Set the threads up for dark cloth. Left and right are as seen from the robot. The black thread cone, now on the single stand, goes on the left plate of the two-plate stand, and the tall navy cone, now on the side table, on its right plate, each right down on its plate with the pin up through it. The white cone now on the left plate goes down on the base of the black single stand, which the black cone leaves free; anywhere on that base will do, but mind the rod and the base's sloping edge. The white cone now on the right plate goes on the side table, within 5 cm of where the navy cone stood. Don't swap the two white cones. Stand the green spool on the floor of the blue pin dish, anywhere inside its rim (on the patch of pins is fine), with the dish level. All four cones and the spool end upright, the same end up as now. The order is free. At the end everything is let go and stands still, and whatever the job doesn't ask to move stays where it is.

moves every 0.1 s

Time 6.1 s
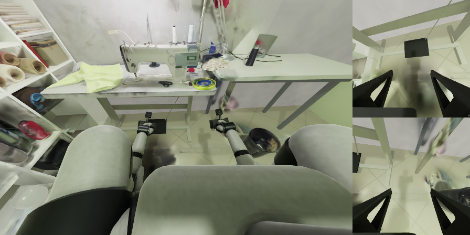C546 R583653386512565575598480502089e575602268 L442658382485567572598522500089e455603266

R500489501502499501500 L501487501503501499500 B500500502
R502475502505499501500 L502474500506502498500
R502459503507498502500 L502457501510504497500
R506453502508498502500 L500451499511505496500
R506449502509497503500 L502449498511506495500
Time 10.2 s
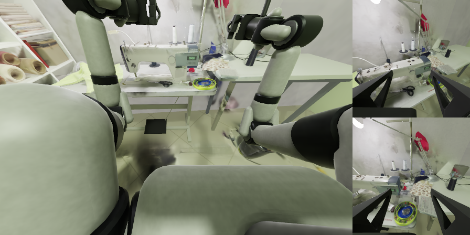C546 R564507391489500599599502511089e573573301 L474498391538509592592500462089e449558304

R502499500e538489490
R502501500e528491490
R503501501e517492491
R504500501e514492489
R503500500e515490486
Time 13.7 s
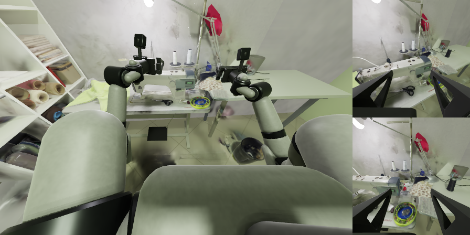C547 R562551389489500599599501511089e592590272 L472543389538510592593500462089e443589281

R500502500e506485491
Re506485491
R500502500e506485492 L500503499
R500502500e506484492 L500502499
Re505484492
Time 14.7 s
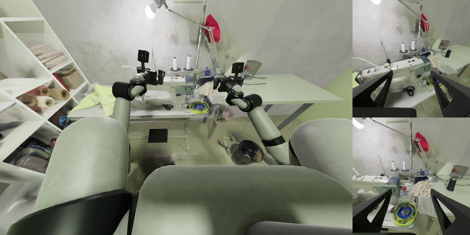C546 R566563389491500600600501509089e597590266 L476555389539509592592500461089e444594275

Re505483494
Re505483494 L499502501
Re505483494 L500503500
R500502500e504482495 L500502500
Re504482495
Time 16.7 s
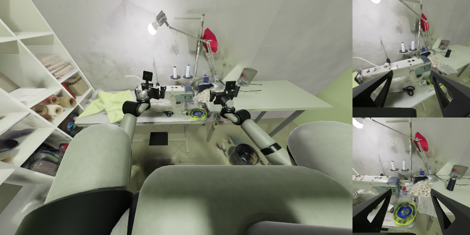C545 R562583393490500600600501510089e597588266 L471574393538509592592500462089e442598268

hold
hold
Re502492500
Re502486500
R500498500e502481500
R500494500e502480500 L501497500
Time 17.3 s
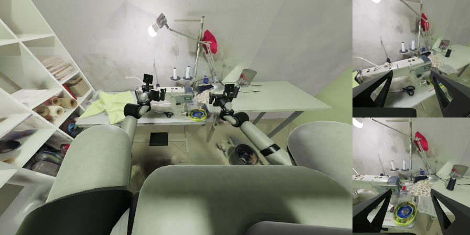C545 R566585392490500600600501510089e600586265 L475576392538509592592500461089e446597266

R499497500e501479501 L500497500
Re502479501
Re502482501
R500498500
hold
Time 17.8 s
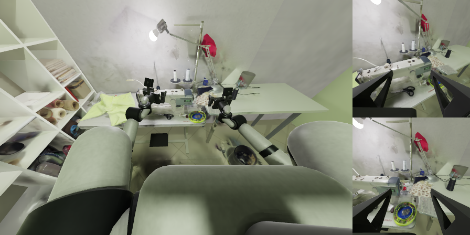C546 R565592391490500599599501510089e600589265 L474583391538509592593500462089e446600264

R500504500 L500503500
R500505500 L500504500
R500502500 L500502500
hold
hold
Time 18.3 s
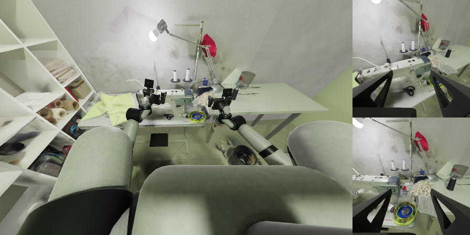C546 R565593391490500599599501510089e600589265 L474584391538509592593500462089e446601264

hold
B504502500
B509504500
B513507500
B516508500
B517509501
B517509501
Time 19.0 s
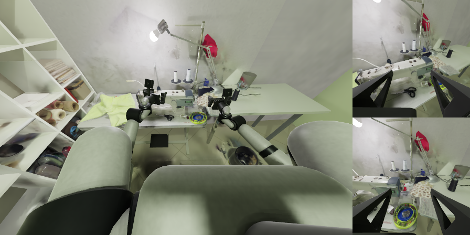C546 R563593392489500599599501511089e599588266 L472584392537509592593500462089e445600263

B518509500
B518510500
B518510501
B517510501
B517509500
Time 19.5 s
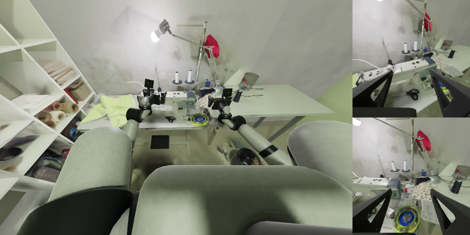C545 R562592393490500599599501510089e597587267 L471583393538509592592500462089e443599265

B517509501
B517509501
B517509500
B517509500
B517509501
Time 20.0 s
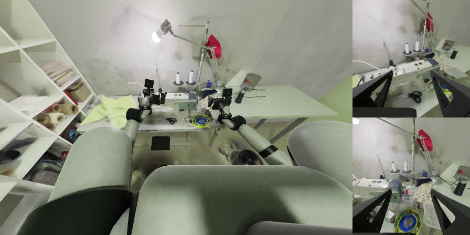C545 R566593395489500599599501511089e602589269 L475585394537509592593500463089e448601265

B518509501
B518509501
B518510501
B517510501
B517510500
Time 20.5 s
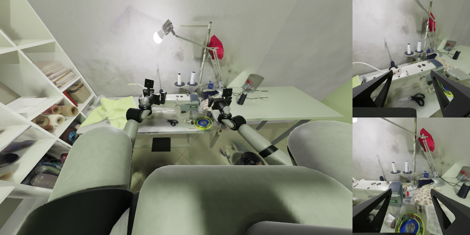C546 R564593390490500599599501510089e600589264 L473584390538509592593500462089e445601262

B517509500
B517509500
B517509501
B517509501
B517509500
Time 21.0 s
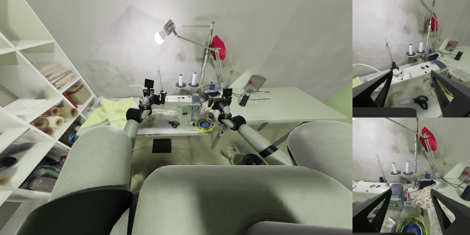C546 R565593393488500599599501512089e602589267 L474584392537509593593500463089e447601263

B518509500
B518509501
B518509501
B517510501
B517510501
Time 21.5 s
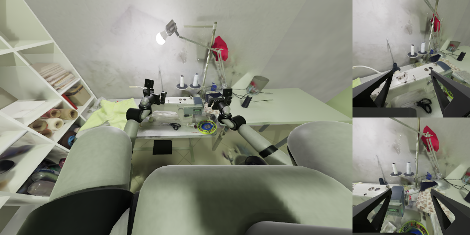C546 R564597389490500600600501510089e598592262 L473588389539509592592500461089e444604261

B517510500
B517509500
B517509501
B517509501
B517509501
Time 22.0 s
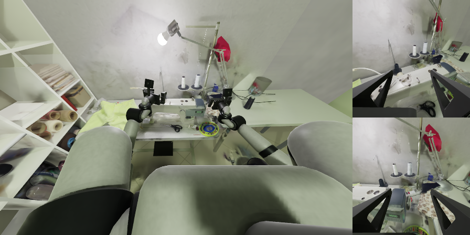C546 R565593390490500599599501510089e601588264 L474584391538509592592500462089e446600262

B518509501
B518509500
B518509500
B517510501
B517510501
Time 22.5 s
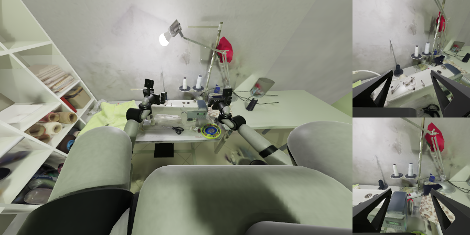C546 R564595392490500599599501510089e599591266 L473587393538509592592500462089e445603264

B517510501
B517509500
B518509500
B517509501
B517509501
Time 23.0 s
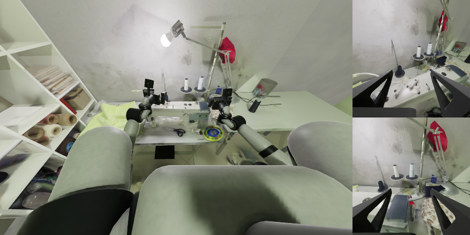C546 R565594391490500599599501510089e600590265 L474585391538509592592500462089e446601263

B517509500
B517509500
B518509501
B518509501
B518510501
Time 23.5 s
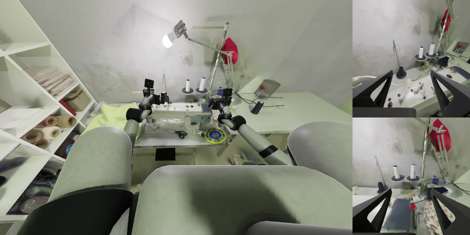C546 R562588389490500600600501510089e597584263 L471580390538509592592500462089e442596262

B517510501
B517510500
B517509500
B517509501
B518509501
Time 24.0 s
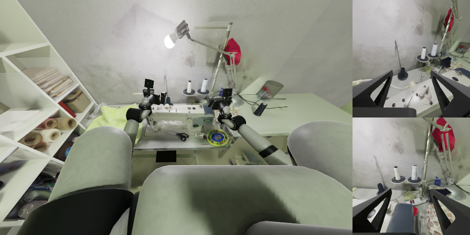C546 R569591392491500600600501509089e603587265 L478583393539509592592500461089e449599265

B518509500
B518509500
B517509501
B517509501
B517509501
